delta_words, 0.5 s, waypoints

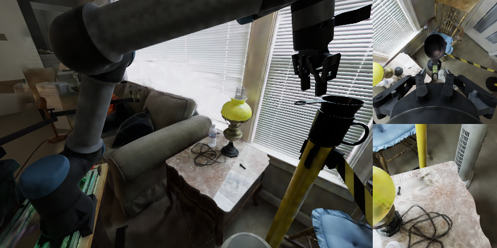R 346 96 413, 35 94 -2, -5 0 -100, 50. Camera 732, 0 45 89, 100 0 0

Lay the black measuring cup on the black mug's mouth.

R left 61 up 26 away 3 tipright 9 open 1
